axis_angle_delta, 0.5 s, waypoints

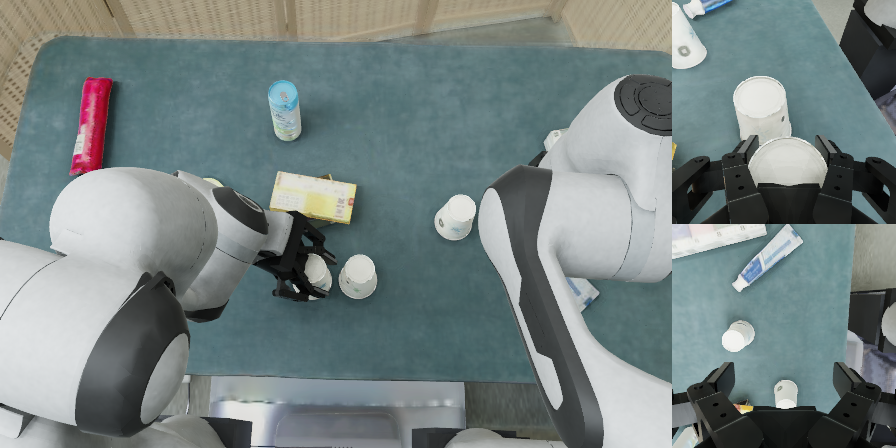R 329 -257 327, 0 1 -100, -100 1 0, 85. L 310 26 80, -16 -69 -71, -98 21 2, 51. Camera 51 -1 1100, 33 1 -94, 5 -100 1

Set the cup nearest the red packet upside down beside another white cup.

left position: 0.5 -0.8 -1.8; rotation: -0.09 -0.69 0.72 1.4; gripper: 5.1
